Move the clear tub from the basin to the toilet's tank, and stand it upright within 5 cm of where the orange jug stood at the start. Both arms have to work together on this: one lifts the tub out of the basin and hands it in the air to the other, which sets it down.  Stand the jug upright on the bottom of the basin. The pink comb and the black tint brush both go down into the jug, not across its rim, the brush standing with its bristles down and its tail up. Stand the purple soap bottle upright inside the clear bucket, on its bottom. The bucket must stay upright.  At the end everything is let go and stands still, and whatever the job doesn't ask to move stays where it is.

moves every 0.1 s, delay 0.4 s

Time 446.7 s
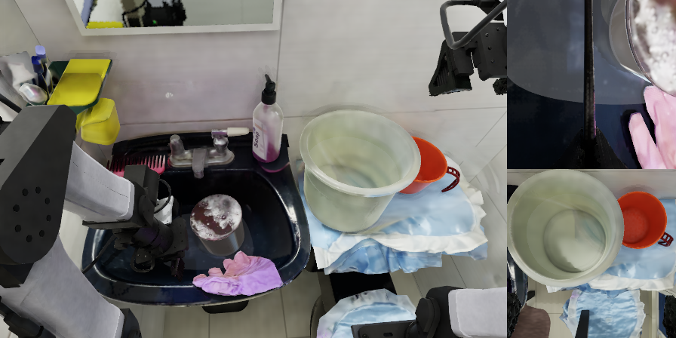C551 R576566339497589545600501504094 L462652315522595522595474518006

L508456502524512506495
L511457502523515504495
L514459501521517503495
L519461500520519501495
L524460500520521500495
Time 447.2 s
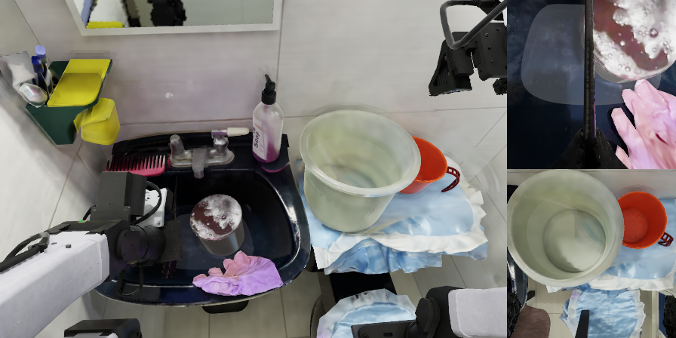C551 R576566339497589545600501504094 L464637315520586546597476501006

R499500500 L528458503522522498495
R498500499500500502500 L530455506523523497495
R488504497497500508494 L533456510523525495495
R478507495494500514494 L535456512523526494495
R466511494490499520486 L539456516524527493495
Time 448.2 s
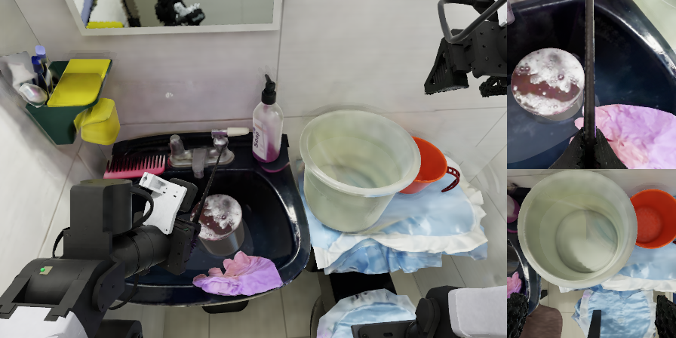C551 R571568340486590541599513504079 L481619312552564556583477449006

R453515488484497527484 L546455528529529486495
R454513489485497527489 L545457527528528486495
R456512491486497525485 L544463524524527486495
R459511493487497523490 L542467522522525487495
R469507496491498518495 L532469519520519490495
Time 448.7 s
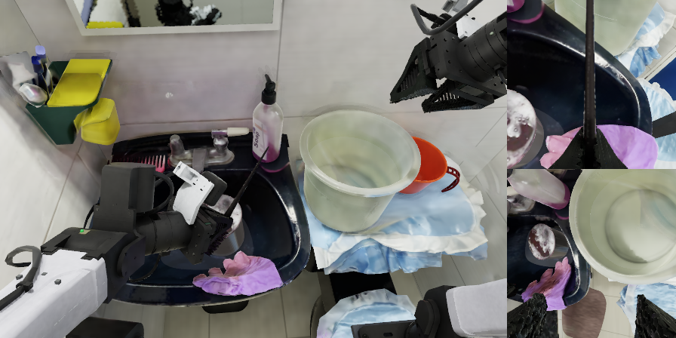C551 R556574339461588528592540503055 L494619316575554539559471425006

R476504497493499514494 L528471517518517490495
R481501496494499512494 L525473515517515491495
R483501495494498510500 L525477514515515492495
R485502495494498509500 L522479512514513492495
R487502495495499508500 L518479511513511493495
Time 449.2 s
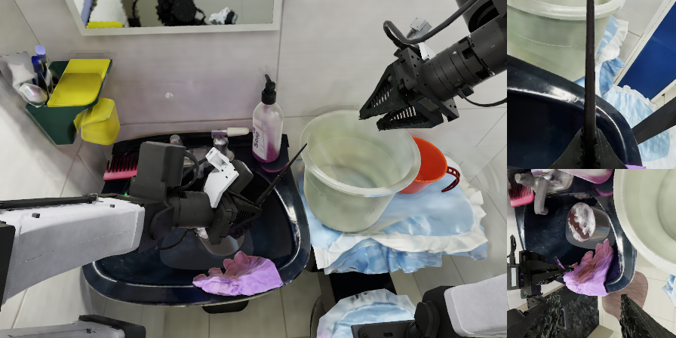C551 R544580337442580516581559499036 L506617320588542520534472410006

R489501495496499506500 L517480510513509493495
R491500495496499505500 L517480510512509493495
R491499495497499505500 L517481510512509493495
R492499495497499505500 L517481511512509493495
R492499494496499505500 L515481510512508494495
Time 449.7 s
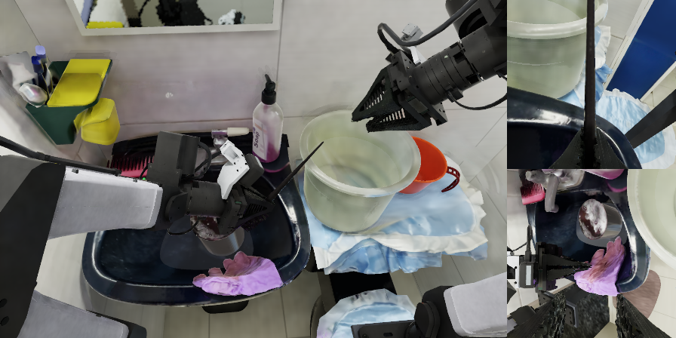C551 R542581337439578513579562498035 L511618322591539511523472407006

R494499495497499504500 L513481508511507494495
R496499496497499503500 L510481507511505495495
R498501496 L509482506510504495495
R499501497 L509483506510504495495
R500501497 L509483507510504495495
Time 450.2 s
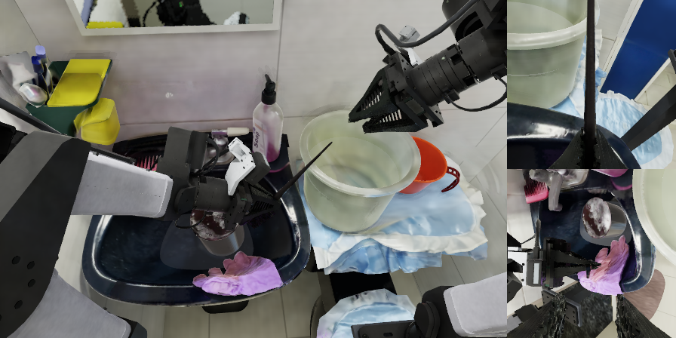C551 R541580337436576512576564498035 L514618323593537507517473405006

R500501497 L507485507509503496495
R501501497 L505489506507502497495
R501501497 L502494503504501499495
R501501498 L501498501
hold
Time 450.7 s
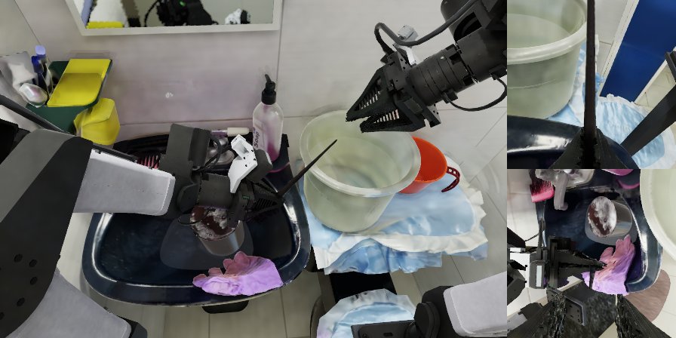C551 R540580337435575512575566498035 L515615324594533506514478404006

hold
hold
hold
hold
R495506504502502497500
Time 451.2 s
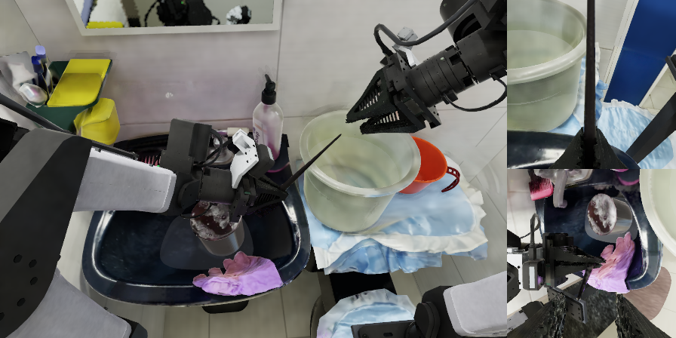C551 R540581336435575510575566497035 L516613325595532506513481403006

R490512507504505494500
R481520505505504494500
R479520506508505494500
R486511509510505495500
R489508511510505496495
R491507512510505497495
R494505510509504498500
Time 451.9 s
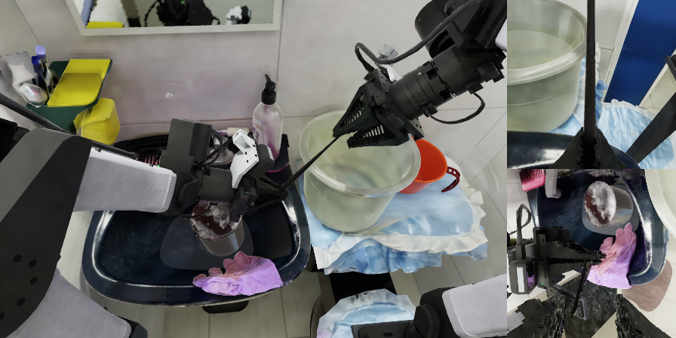C551 R533588332437577505577563494035 L516613325595532506513481403006

R494504509509504498500
R495502511509504498500
R495502510509503498500
R496500510509503498500
R497499510509503498500
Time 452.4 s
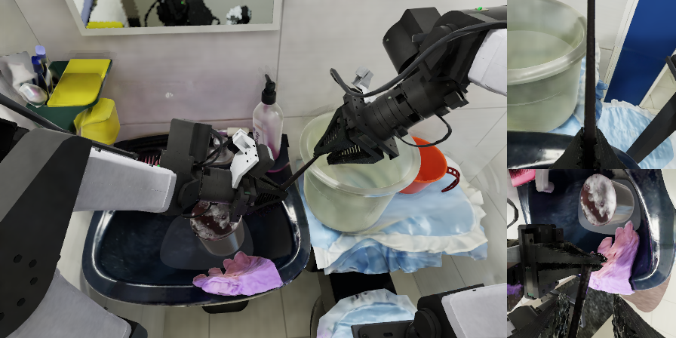C551 R528594330438578506578562494031 L516613325595532506513481403006

R497499509509503498500
R498499509509503499500
R500497509508502499500
R501495509508502499500
R500494509508502499482
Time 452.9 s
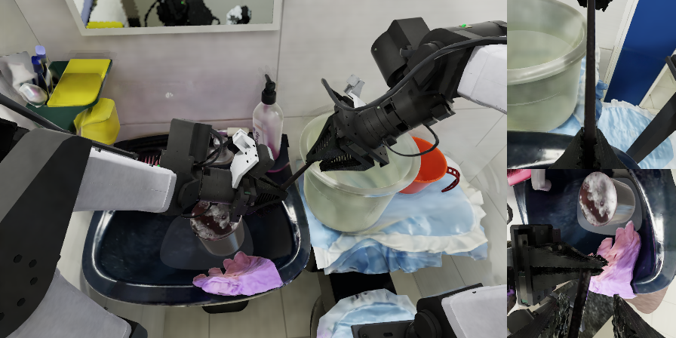C551 R526597329438579505578562495031 L516613325595532506513481403006

R500494509507502499482
R500495509507502499478
R501496508506502499487 L500497501
R502496508506502498494 L500497501
R502496508506502498494 L500497501
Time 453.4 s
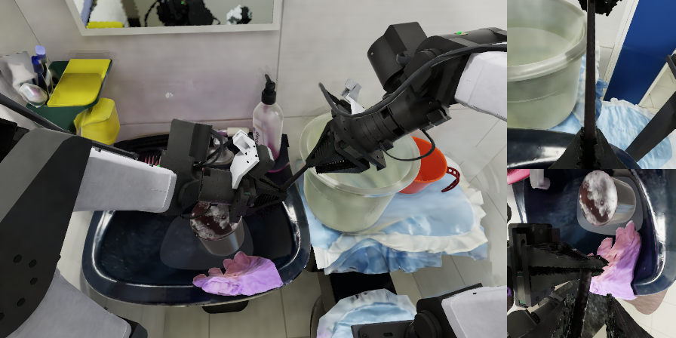C551 R525597329438578506578562496011 L516614324594533506513480403006

R503496508506502498494 L500497501
R503496508506502498494 L500497500
R502496508506502498494 L500497500
R502497507505502499494 L500498499
R501498507504502499494 L500499498
R501499507503501500494 L500500497
R501500506 L500500497
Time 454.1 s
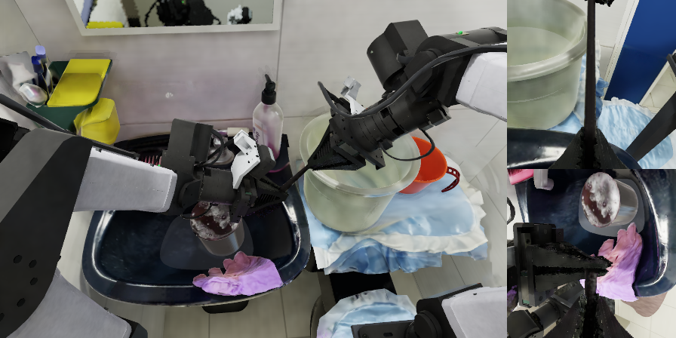C551 R525597329438578508578562497008 L516613325594533506513482403006

R501500506 L500500497
R500500506 L500500497
R500500505 L500501498
R500500505 L500501498
R500500505 L500500498
R500500505 L500500498
R500500505 L500500498
R500500504 L500500497
R500500504 L500500498
R500500504 L500500497
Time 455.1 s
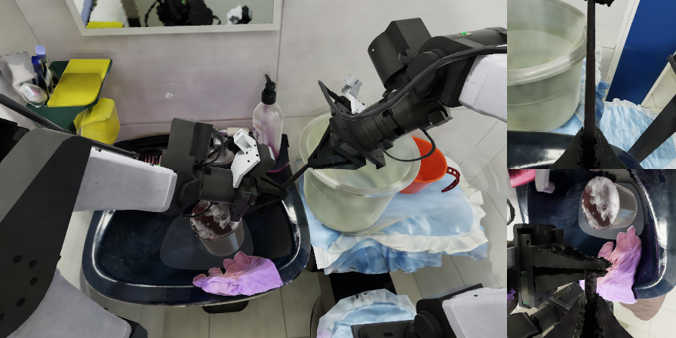C551 R525596329438578509578562497008 L516613325594533507513482403006

R500499504 L500500498
R500500503 L500500497
R500500503 L500500498
R501500503 L500501498
R501500503 L500501498
R501500502 L500501498
R501500502 L500501497
R501500502 L500501497
R501500502 L500501497
L500501497
L500501497
L500501498499500499525
L501501498499500499525
R501500498 L500504497498500501524
R501500492498498499494 L499509500498498504507
R508492489496497498494 L487511497498495511500
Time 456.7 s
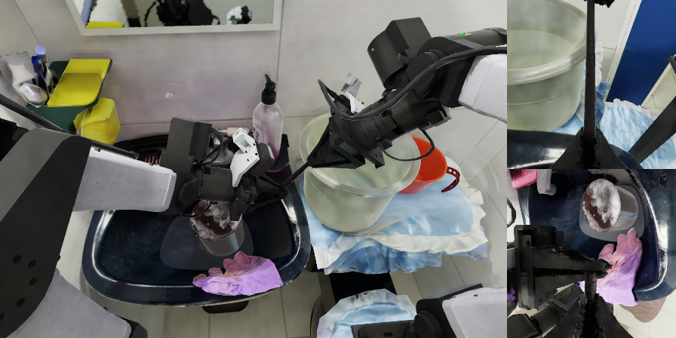C551 R524596331438578510578562498007 L516613325595532506513481403020

R515484486494496498494 L475512494498492517500
R525474487495498496494 L467509494500488521500
R532468487497501495494 L462510496499486523500
R532470482496501494494 L462513497498486523500
R530473470496502493494 L463517501497483522500
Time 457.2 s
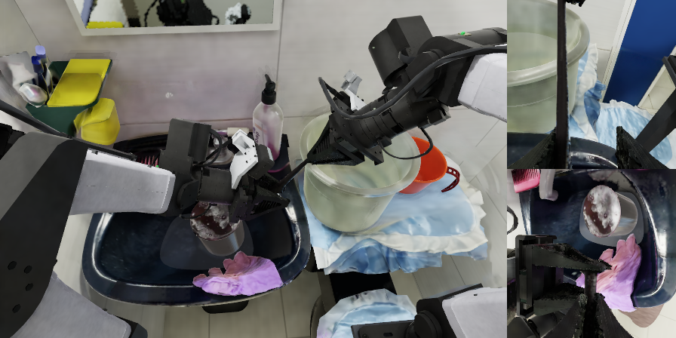C551 R526595332438578511578562500008 L515611323594533506512483402036

R527474459495502493494 L463516507497481521500
R525475448494503494494 L463513514500478520500
R526474448496503495494 L464515517499476518500
R527477452498503495494 L465517517497475517500
R525482456497501496494 L466518518496474515500
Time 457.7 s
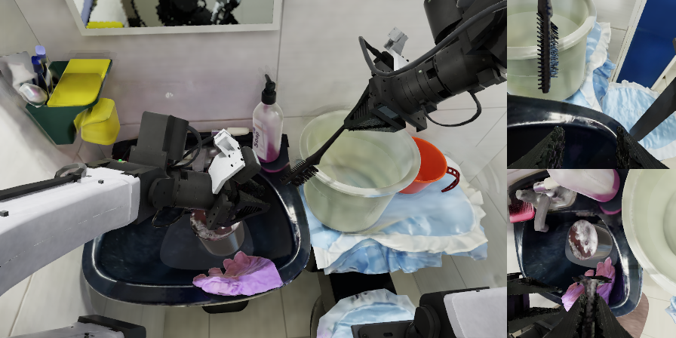C551 R542583340449581529585553501008 L505608319586547517526487404036

R524489462497500497494 L467518520496473514500
R523493467497500498494 L468518520496473513500
R522495471498500499494 L468517521496472512500
R506497470496497502494 L472512521498477511500
R503497475498497502494 L472511521499477510500
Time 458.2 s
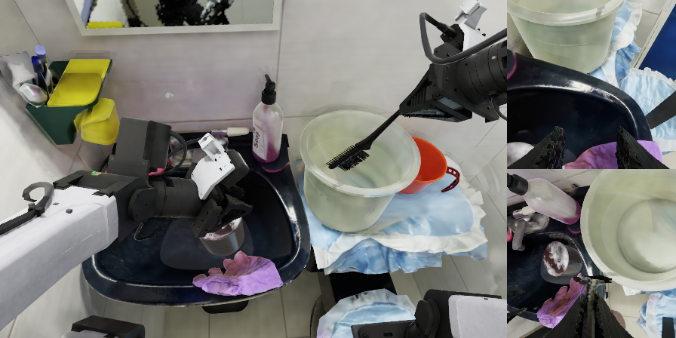C551 R560572337465581547591541497008 L497611319576557531545488411036

R506497479499498502494 L471510521499477511500
R514495484502500502494 L469512520498475511500
R506495487502499503494 L471509521500478511500
R504495491504498503494 L471510519499477511500
R506495495505498504494 L470511519499477511500
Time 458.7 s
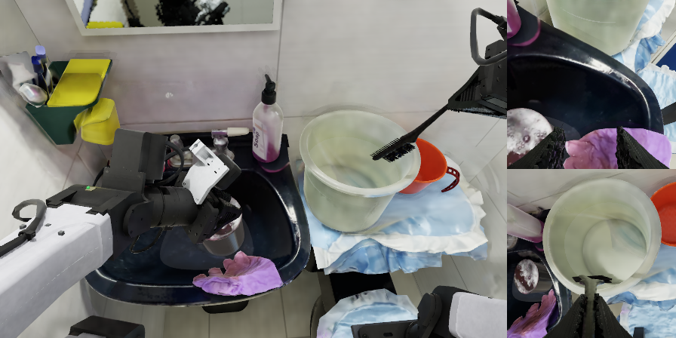C551 R576571337478581555594532491007 L492615319567564539560484422036

R513495497506500504494 L468511518499475511500
R503498497504498506494 L471509518500478511500
R500501501504497506494 L470508518500477511500
R502504504505497506494 L469508518500477511500
R510506505507499506494 L468509517499476512500
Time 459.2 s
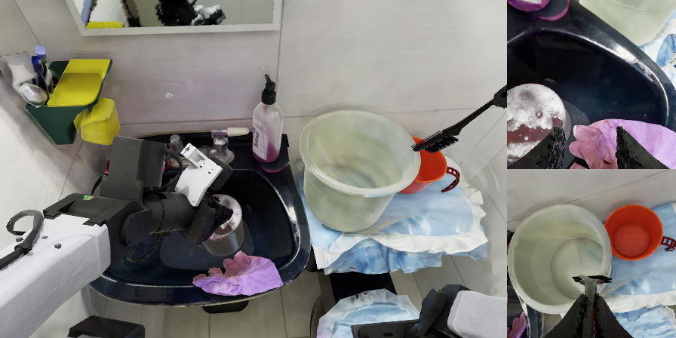C551 R595568338496576565596521481007 L487619320555570546574483435036

R502509504505497508494 L471506516500478511500
R497518508505497508494 L470507516500477512500
R495525513506498508494 L468508515499476512500
R496530514506500508494 L467509514499475512500
R489533513506500509494 L466509514498474512500
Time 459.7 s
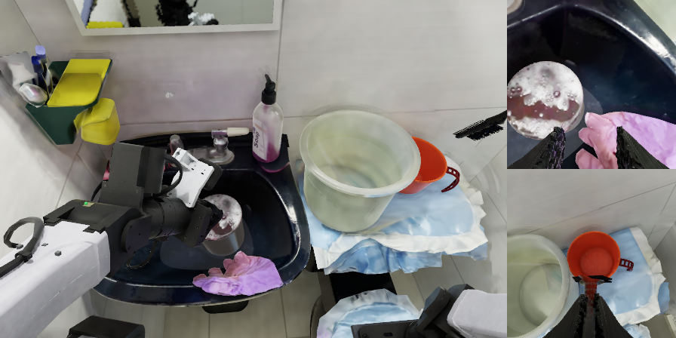C551 R610567340509570571596513474007 L482622321544575550585484449036

R483535514506500508494 L466510514498474512500
R477541513504500509494 L465510514498473513500
R475526509503499508494 L469508513499478512500
R472523509503497508494 L469508513499477511500
R469526508502497508494 L469508514499476511500
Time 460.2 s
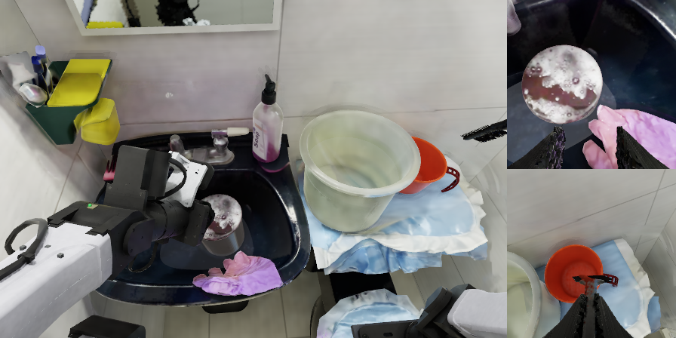C551 R616580345514566574594514470007 L478625322533579552592485465036

R464538507500496509494 L469510514499475511500
R463539504498495511494 L469511517500471510500
R465534502497495511494 L469511520501468508500
R469523499497495511494 L472512524502465506505
R470518496496494511494 L475511527504464504505
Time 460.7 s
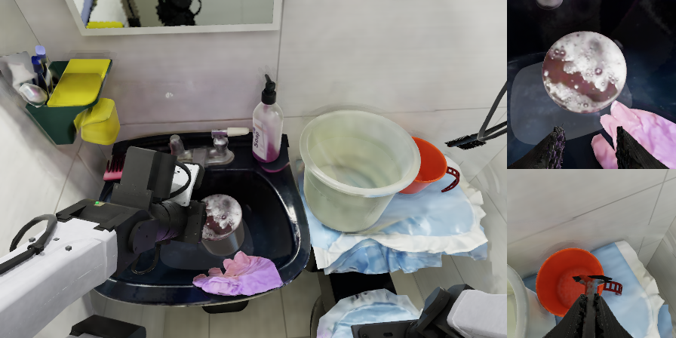C551 R613594350515564575594515469007 L473630322520584550598486485036

R472515494495495511494 L479510529506464503506
R472515494495495512494 L481509531508463501500
R471516493494494512494 L483510530508465501505
R471516493494494512494 L484509529507468502500
R471516493494494512494 L484503528508474504500
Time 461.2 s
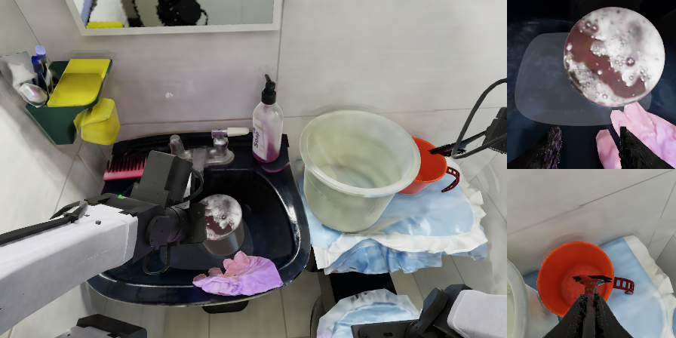C551 R611597351515563576594515469007 L471639322507590543597485516042

R473516492494495511494 L485500529509477505500
R477515491494496511494 L486497531510479506500
R481512491495496509494 L486498531510481507500
R487508492496497507494 L486497530510482507500
R491505494497498504494 L486494530510485508500
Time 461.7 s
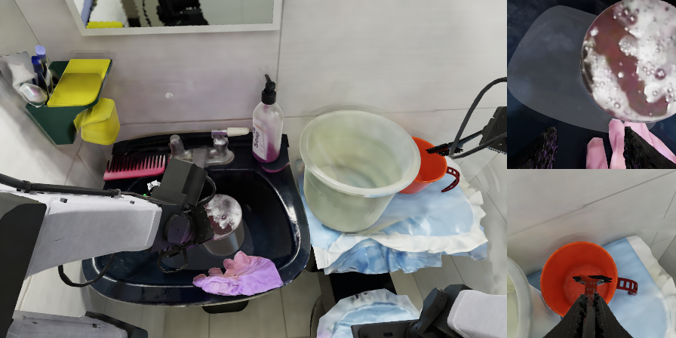C551 R609598352512564576594516471007 L470646322502592538590482540045

R494503495498499502494 L486494530510485508505
R497500497 L486496529509486509505
L486498528509485509500
L485497527509487509500
L485493527510489510500
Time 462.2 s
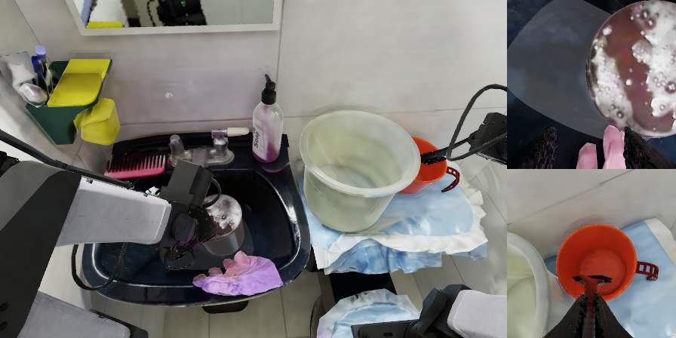C551 R604602350505568574594523473007 L471649323500593536584480551047

L485491527510491510500
L485490527510492510500
L484491526510493511500
L484491526510493511500
L484492522509494510500
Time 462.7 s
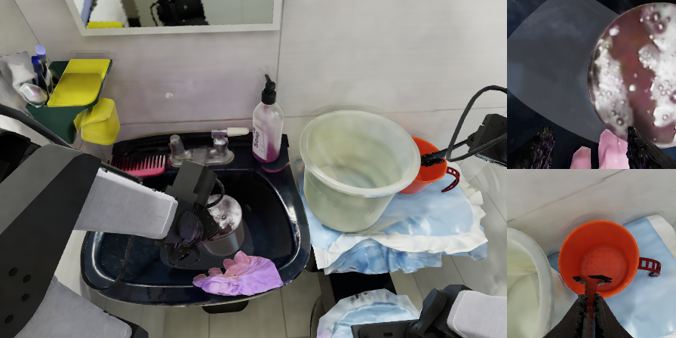C551 R603602349504568573594523473007 L471651324498594535580480557049

L485493516507495510500
L486496509505496509500
L487497505503496508500
L490498502502497506500
L493499501501499504500
